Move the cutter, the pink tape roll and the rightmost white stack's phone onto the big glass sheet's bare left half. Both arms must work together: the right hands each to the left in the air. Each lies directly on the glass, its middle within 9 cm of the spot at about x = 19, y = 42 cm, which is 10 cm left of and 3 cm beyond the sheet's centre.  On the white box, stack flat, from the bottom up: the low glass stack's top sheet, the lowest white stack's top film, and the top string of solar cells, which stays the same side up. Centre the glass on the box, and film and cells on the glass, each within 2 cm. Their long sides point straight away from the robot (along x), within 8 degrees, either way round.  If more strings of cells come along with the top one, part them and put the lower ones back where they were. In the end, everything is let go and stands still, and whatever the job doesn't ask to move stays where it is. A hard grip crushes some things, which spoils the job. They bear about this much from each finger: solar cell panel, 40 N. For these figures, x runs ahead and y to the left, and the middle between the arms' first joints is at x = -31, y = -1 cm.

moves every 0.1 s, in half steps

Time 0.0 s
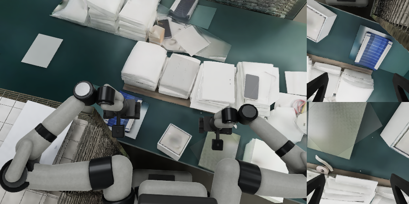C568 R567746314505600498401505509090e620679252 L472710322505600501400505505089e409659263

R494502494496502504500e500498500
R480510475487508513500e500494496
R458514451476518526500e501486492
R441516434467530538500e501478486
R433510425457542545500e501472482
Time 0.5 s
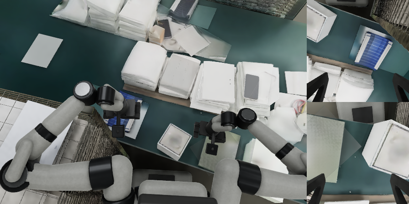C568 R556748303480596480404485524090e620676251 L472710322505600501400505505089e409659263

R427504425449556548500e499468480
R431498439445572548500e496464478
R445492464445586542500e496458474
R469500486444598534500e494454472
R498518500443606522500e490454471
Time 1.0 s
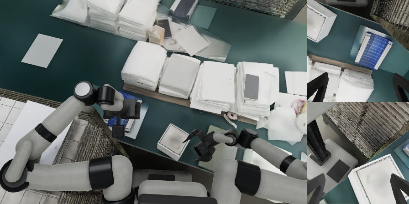C568 R539747291429565472448480583090e619669246 L472710322505600501400505505089e409659263

R531538508443610510500e488454469
R560556504446610498500e486454469
R587572488447606486500e484454469
R602578465446596478500e482456471
R606574442450584473500e482460473
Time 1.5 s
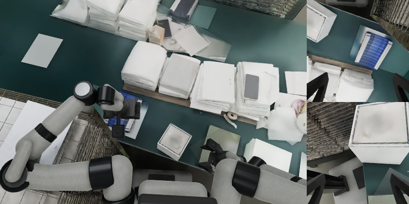C568 R552762289424562516540527587090e616658238 L472710322505600501400505505089e409659263

R599562427454572471500e482464477
R585548424462556475500e485468481
R564532435471540480500e487478487
R541520455481524487500e493486490
R523508484493508492500e496494496
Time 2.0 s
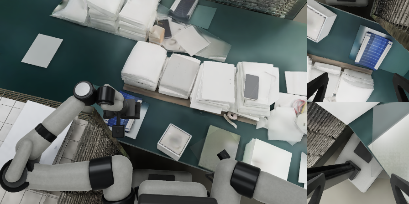C568 R569773273445581523578539549090e613652234 L472710322505600501400505505089e409659263

R512502497
R508500499
R508500501
R508502499
R508502499
R506500502
R504500502
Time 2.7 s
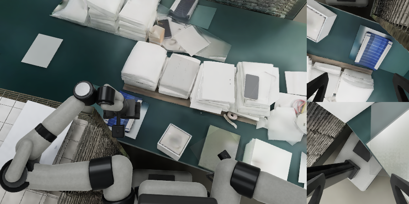C568 R570773272447581523579538549090e613652234 L472710322505600501400505505089e409659263

hold
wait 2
R500500500500502500500e500500500
R500502502498508502500e502502500
R500504504494516504500e502506502
R500508506492524507500e504510504
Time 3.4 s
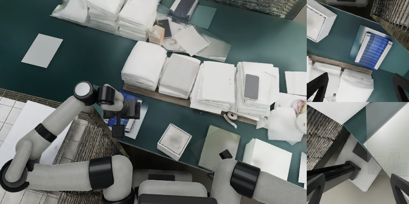C568 R571773273448582525582539541090e613652234 L472710322505600501400505505089e409659263

R499510508489530509500e506514506
R499514508487536511500e506518506
R498518506485540513500e509520507
R500520504483544513500e509520507
R500522502479546514500e509522507
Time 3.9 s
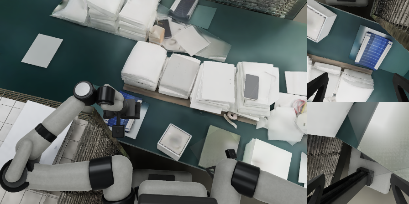C568 R572776275450581532586549510090e614655235 L472710322505600501400505505089e409659263

R502522504479548514500e507522508
R502526500477548514500e507524508
R502528494475548514500e507524508
R501528490475548514500e507524508
R499528486475546514500e507524508
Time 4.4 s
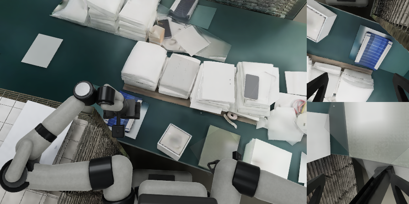C568 R574782276456582536574556463090e616660237 L472710322505600501400505505089e409659263

R501528484475542512500e504524506
R499526488477538512500e504522506
R497522488479534510500e504520506
R495518488483530509500e502516506
R495516488484524507500e502514504
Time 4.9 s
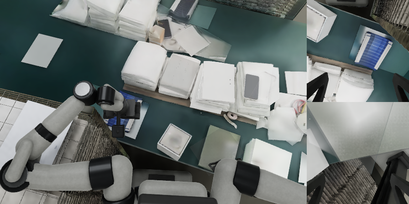C568 R574787273460585533551551431090e617665238 L472710322505600501400505505089e409659263

R495514490488518505500e502512504
R496510494492510505500e500508502
R498506496496504502500e500506502
hold
R496500500
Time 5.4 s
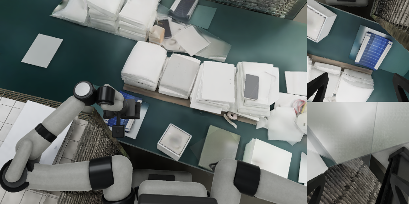C568 R575789272461586532544548424090e617666238 L472710322505600501400505505089e409659263

R496500498
R496500498
hold
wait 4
R494510502500500500473
R488522505500500500473
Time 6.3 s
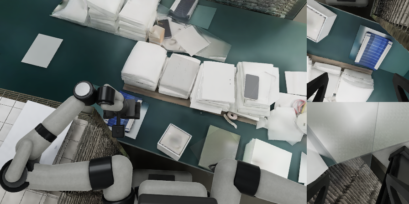C568 R573790272460586531544548424069e617667239 L472710322505600501400505505089e409659263

R486528507500500500485
R488528507
R494518506
R494520506
R494526506
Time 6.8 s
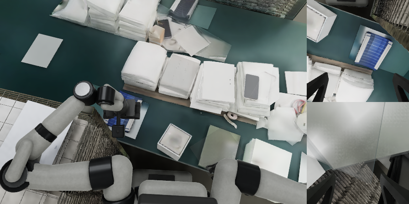C568 R571795273460586531544548424062e618673241 L472710322505600501400505505089e409659263

R494520506
R494512506
R498512506
R500512506
R500508502
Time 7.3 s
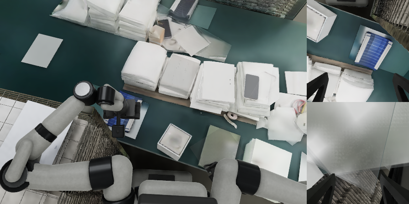C568 R569798275459586531544548424062e618677242 L472710322505600501400505505089e409659263

R504504502502500500460
R506502502502500500460
R506492500508500501460
R508484493510500503461
R508476493515500507463
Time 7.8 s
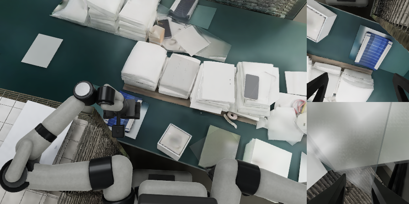C568 R568796275456583536543554427030e618676241 L472710322505600501400505505089e409659263

R512474495515502507469
R514482495508502503473
R510480497508502503476
R508474499512500505478
R508470495515500507479
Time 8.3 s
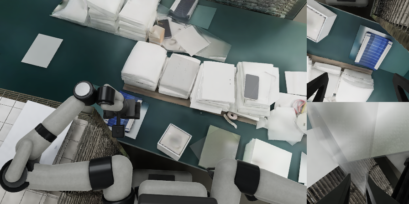C568 R568790275452575545538565434018e618671239 L472710322505600501400505505089e409659263

R508480497510500505482
R504480500510500505484
R502476502513500507485
R500470502515500507486
R500472502513500507488
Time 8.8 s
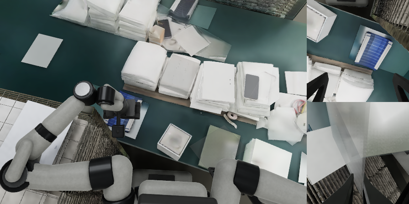C568 R569785276448567552534573441012e617667238 L472710322505600501400505505089e409659263

R500474504513500507490
R498474506515500507491
R498478504513500507492
R498478504511500507494
R494474506513500507495
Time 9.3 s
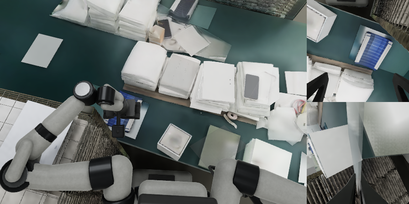C568 R568779278443557560529582450005e617665237 L472710322505600501400505505089e409659263

R496476506512500505500
R502486504506500504500
R504492504
R505490508
R505490508
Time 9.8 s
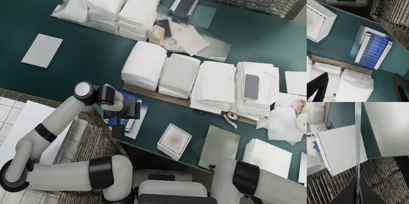C568 R568776279442554562527584453003e616663237 L472710322505600501400505505089e409659263

R507492510
R507492514
R509490515
R509490515
R507492512
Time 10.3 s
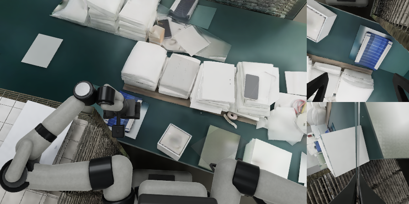C568 R568775280442553562527584453003e616662237 L472710322505600501400505505089e409659263

R505486510
R505480508
R503482510
R500490506
R498494504
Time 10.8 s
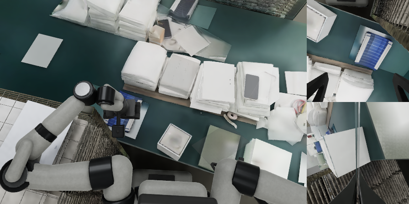C568 R569773281443554562527584453003e615660236 L472710322505600501400505505089e409659263

R498494504
R498494504
R498494504
R498496504
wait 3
R513486515510496497498e498490496
R547448547531486490498e491468489
R582402576555474482498e482446477
R606376583562468476498e476436466
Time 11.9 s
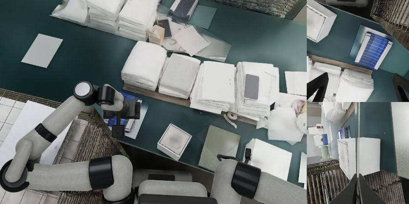C568 R578760291437541566537590479003e613654233 L472710322505600501400505505089e409659263

R595374563554468476498e473442462
R559410534535476485498e480462471
R527460512516490493498e491486487
R504494502
hold
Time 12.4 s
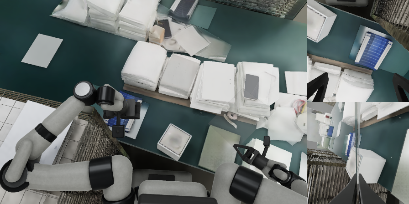C568 R590746297433534566548588503003e610647228 L472710322505600501400505505089e409659263

hold
hold
hold
R486506497498494504498e504508506
R451522493493478513498e516526521
R405540485486458523498e529554542
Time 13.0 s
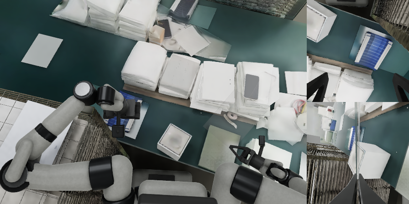C568 R583749296425533557543590504003e612651231 L472710322505600501400505505089e409659263

R372550479482444531498e536578560
R355554464478436536498e533598568
R356552454476436536498e525612570
R370542453478440532498e513612565
R393530463484448525498e502602556
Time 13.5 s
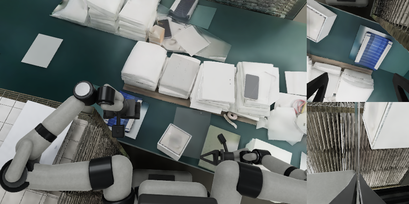C568 R554760287402517508517598502003e618672246 L472710322505600501400505505089e409659263

R420520476489462521498e497582544
R449512484493478515498e494554527
R477504494496492506498e497524510
R494500500
hold
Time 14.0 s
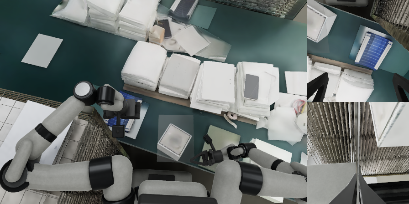C568 R542763283401508488508600500003e617683252 L472710322505600501400505505089e409659263

hold
hold
R502512498
R502524498
R500526496
R496520498
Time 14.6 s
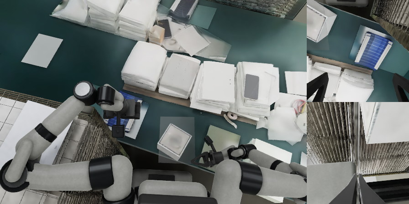C568 R544767282401510489510600499003e617685252 L472710322505600501400505505089e409659263

R494512500
R494508502
R496506502
R496514502500502502540
R498522500500500502540
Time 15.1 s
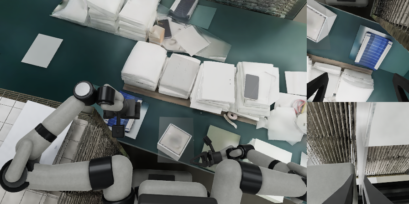C568 R543769283401508489508600500012e617688253 L472710322505600501400505505089e409659263

R498524498500500502534
R506514498500500500513
R514506495
R520504495
R520504497
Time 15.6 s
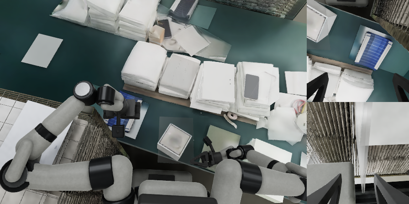C568 R544771283401506489506600500044e616690253 L472710322505600501400505505089e409659263

R520506497
R516504497
R516504497
R516504497
R516506497
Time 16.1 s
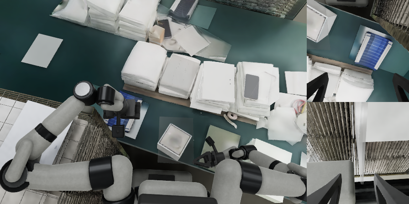C568 R547771283401506489506600499044e617689253 L472710322505600501400505505089e409659263

R514504495
R514504497
R514504497
R514504497
R514504497
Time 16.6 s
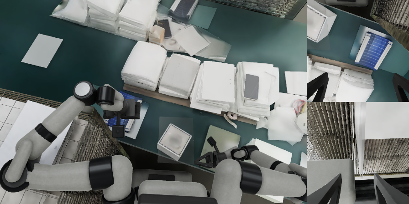C568 R549771282401506489506600499044e617688252 L472710322505600501400505505089e409659263

R514504497
R514504497
R516504497
R514504499
R508504499
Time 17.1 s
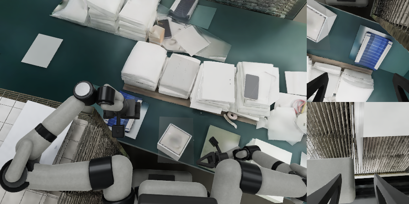C568 R551771282401506489506600499044e617688252 L472710322505600501400505505089e409659263

R504504498
R504504498
R504504498
R504504498
R504502500
R504502500
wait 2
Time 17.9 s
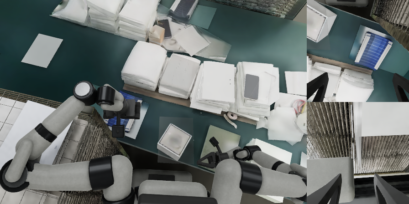C568 R552771282401507489507600499045e617688252 L472710322505600501400505505089e409659263

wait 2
R508504524508498495500e499502508
R528506588531492484500e494504527
R551496683560486470500e486502553
R559456770583484460500e476494580
R558404811591486455500e466482593
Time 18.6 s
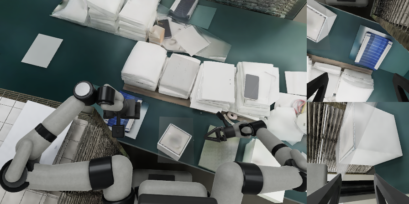C568 R563771313406531488525591534045e615687261 L472710322505600501400505505089e409659263

R526424691554492476500e476486560
R515398677551496478500e472478558
R521386683552500472500e464474565
R516340703562502476500e460462565
R496360639545500487500e471464542
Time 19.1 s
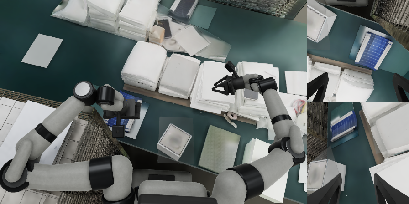C568 R573735370418556514544546577045e607680277 L472710322505600501400505505089e409659263

R487452547516500495500e487488519
R496520498
R497522492
R498510498
R498506498
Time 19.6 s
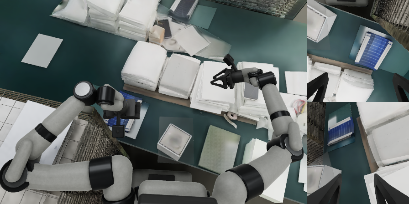C568 R572733373419556515544542579045e605678279 L472710322505600501400505505089e409659263

R498504498
R496504498
R498504498
hold
hold
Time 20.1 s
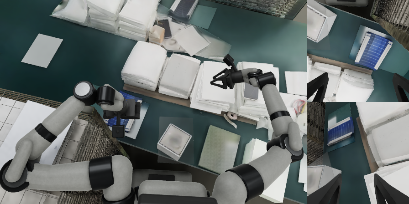C568 R572734373419556516545543578045e605679280 L472710322505600501400505505089e409659263

R492518503498500496500e493506509
R467562508495498482500e478518524
R433614515493494462500e457534543
R393644518496486450500e434546561
R373644523506480441500e416550566
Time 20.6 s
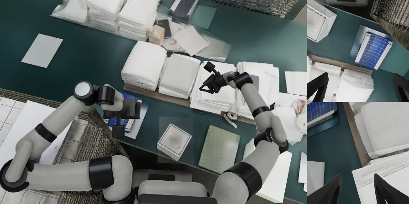C568 R560758375440579511554530579045e596685287 L472710322505600501400505505089e409659263

R364624528516476437500e404548563
R370588535526474438500e402542555
R376550539532474448500e407530543
R394518536533478462500e424520529
R432502525522484476500e451510517
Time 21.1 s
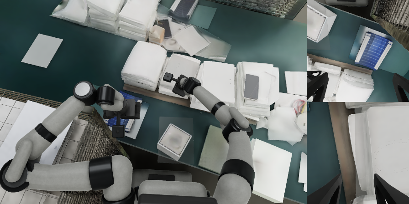C568 R532776383477594524541487590045e576693299 L472710322505600501400505505089e409659263

R475496514509494491500e480504507
R500500506
R506500504
R504500502
R502498502
R502498504
hold
